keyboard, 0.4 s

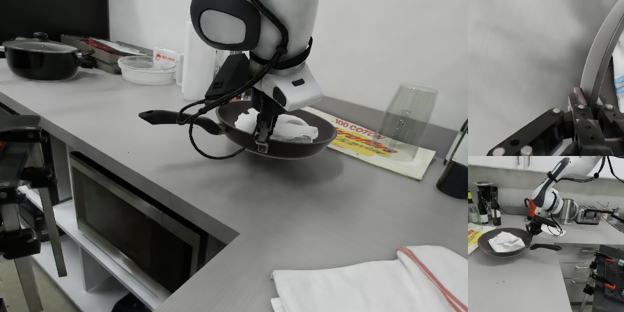R 99 235 565, 9 91 40, 23 -41 88, 6. Camera 312, 6 43 90, 99 -14 0

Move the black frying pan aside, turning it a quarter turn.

> a22 f1 w32 q25 x6
